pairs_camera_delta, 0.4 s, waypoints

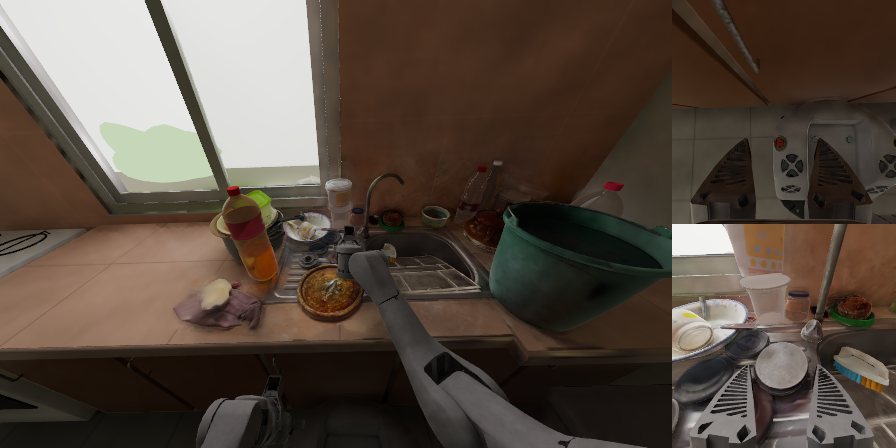R 56 105 834, 6 3 100, 100 3 -6, 111. L -170 640 602, 3 73 68, 100 -1 -3, 119. Base. Camera 556, -3 -84 -55

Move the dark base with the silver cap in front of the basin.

R: position x=-1 y=+1 z=-1 rotation rx=-0.7 ry=-0.4 rz=+0.0 grip=-14 | L: position x=+0 y=+0 z=+0 rotation rx=+0.8 ry=+0.2 rz=-0.4 | base forward=+0 left=+0 turn_left=+0.0
